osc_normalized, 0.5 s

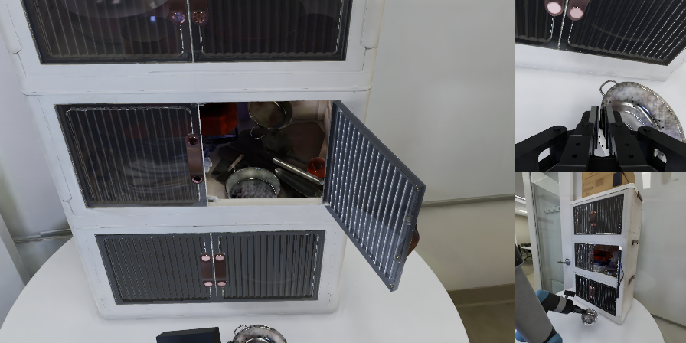R 648 -45 97, 66 -43 -62, -28 -90 33, 6. Camera 167 -9 947, 73 -13 -67, -18 -98 -1

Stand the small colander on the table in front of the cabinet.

[0.003, 0.001, -0.033, 0.017, -0.008, -0.024, 0.99]
